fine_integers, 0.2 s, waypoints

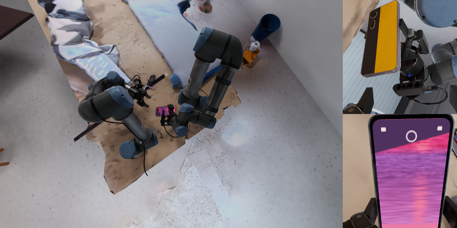R 119 -61 92, 62 -3 -78, 68 -47 56, 79. L 224 32 166, -88 -46 6, 32 -49 81, 88. Camera -56 13 1163, 13 -8 -99, -50 -87 0
11911,-6121,9233,22964,13590,7777,7884,22391,3173,16560,16257,-3863,-13400,8758

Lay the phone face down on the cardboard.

12665,-5252,10465,22251,13263,9081,3834,22369,3180,16584,16252,-3856,-13418,8760
